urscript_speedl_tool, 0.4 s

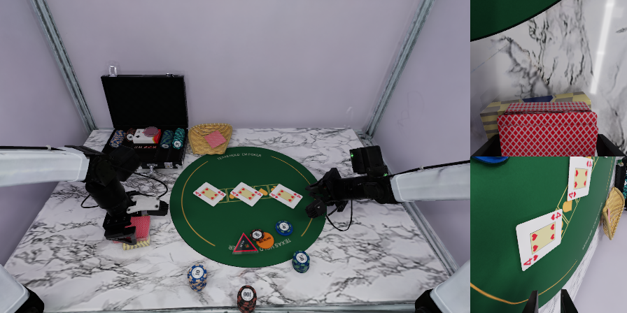R 230 573 516, -60 63 49, -49 -78 39, 17. L -262 605 405, 17 99 0, 12 -2 -99, 78. Camera 637, 1 65 76, 100 -1 0

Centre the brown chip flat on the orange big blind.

speedl(in_tool([-0.005, -0.002, 0.002, 0.01, 0.01, 0.01]), a=5) # right
rq_move(207) # right
speedl(in_tool([-0.005, -0.001, -0.075, 0.00, 0.00, 0.00]), a=5) # left
rq_move(41) # left
